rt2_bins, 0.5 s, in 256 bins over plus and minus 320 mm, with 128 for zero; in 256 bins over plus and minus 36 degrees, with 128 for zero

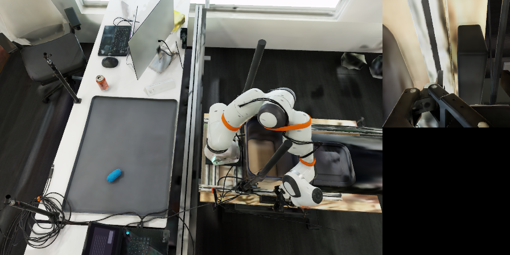R 330 -279 52, -30 12 -95, -11 -99 -9, 74. Camera -101 -597 1481, -4 46 -89, 100 7 0

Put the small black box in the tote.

0 128 128 128 128 128 128 41
